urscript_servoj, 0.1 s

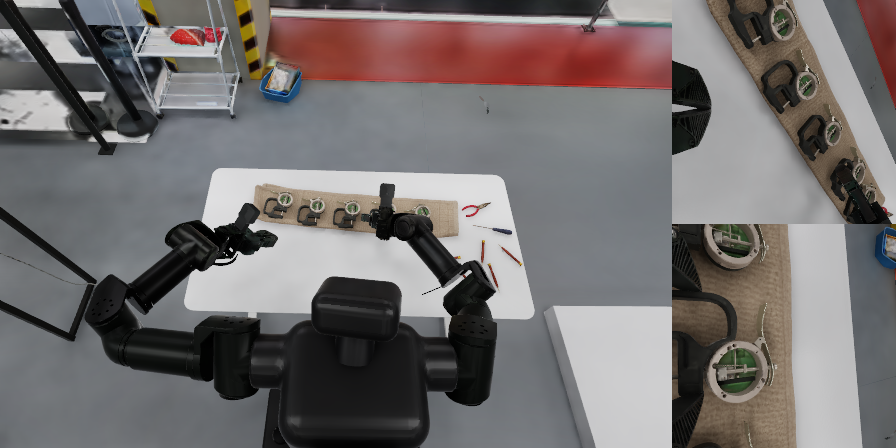R joints -46 -21 49 -73 -84 39 -55, 615 -124 36, 58 -4 -81, -8 -100 0, 85. L joints -36 76 -49 -113 64 36 -13, 470 247 125, 46 -50 -73, -70 -72 5, 0. Camera -153 37 1304, 50 0 -86, 2 -100 1
servoj([-0.8109, -0.3647, 0.8578, -1.2796, -1.4704, 0.6859, -0.9576]) # right
rq_move(30) # right
servoj([-0.6299, 1.3219, -0.8556, -1.9798, 1.1246, 0.6315, -0.2264]) # left
rq_move(255) # left

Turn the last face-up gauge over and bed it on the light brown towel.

servoj([-0.8055, -0.3594, 0.8668, -1.2576, -1.4552, 0.6726, -0.9426]) # right
rq_move(138) # right
servoj([-0.6225, 1.3293, -0.8616, -1.9980, 1.0998, 0.6200, -0.2088]) # left
